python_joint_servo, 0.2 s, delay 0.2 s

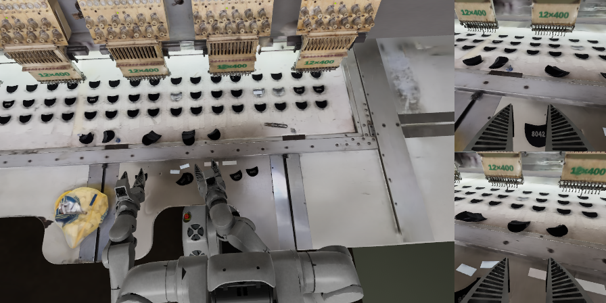R joints -91 -5 -48 -130 10 -49 -42, 416 97 53, 81 21 -55, 24 -97 -1, 62. L joints 119 10 -27 -146 -29 45 3, 396 392 53, 81 11 -57, 14 -99 1, 56. Camera 32 26 1214, 35 -2 -94, -6 -100 0
right.servo_j([-1.589, -0.081, -0.837, -2.267, 0.172, -0.857, -0.726])
right.gripper.move(0.062)
left.servo_j([2.083, 0.171, -0.468, -2.550, -0.501, 0.791, 0.049])
left.gripper.move(0.056)

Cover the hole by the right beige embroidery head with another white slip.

right.servo_j([-1.509, -0.034, -0.906, -2.151, 0.211, -0.821, -0.802])
right.gripper.move(0.063)
left.gripper.move(0.057)
